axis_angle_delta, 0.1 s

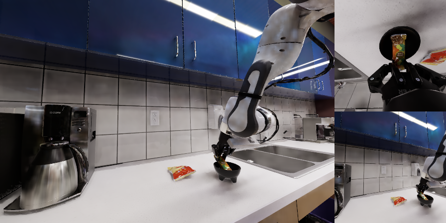R 520 -45 81, 42 -5 -91, 13 99 1, 33. Camera 33 447 291, 93 -36 8, -36 -93 -2

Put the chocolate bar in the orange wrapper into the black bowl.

position: -0.3 0.0 0.0; rotation: 0.40 -0.01 0.91 0.2; gripper: 0.0
